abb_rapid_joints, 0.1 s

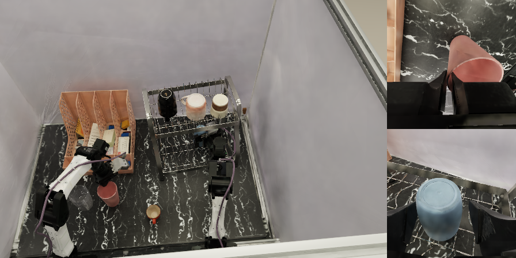R joints -8 124 64 57 -30 -3, 565 -300 117, 92 38 -4, 38 -92 3, 88. L joints -21 107 91 -69 13 46, 319 163 120, 0 -24 -97, -93 -35 8, 5. Camera -320 -183 1419, 57 -5 -82, -8 -100 0
T_ROB_R: MoveAbsJ [-8.2,124.0,63.9,57.2,-30.2,-2.5], vmax, fine, tool0;
T_ROB_R: g_MoveTo 88.0;
T_ROB_L: MoveAbsJ [-20.7,107.4,90.7,-68.6,13.0,46.5], vmax, fine, tool0;
T_ROB_L: g_MoveTo 5.2;

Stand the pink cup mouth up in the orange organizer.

T_ROB_R: MoveAbsJ [-6.9,125.6,65.5,56.5,-28.4,-1.5], vmax, fine, tool0;
T_ROB_R: g_MoveTo 88.6;
T_ROB_L: MoveAbsJ [-20.8,107.4,90.3,-67.3,12.6,45.5], vmax, fine, tool0;
T_ROB_L: g_MoveTo 0.0;
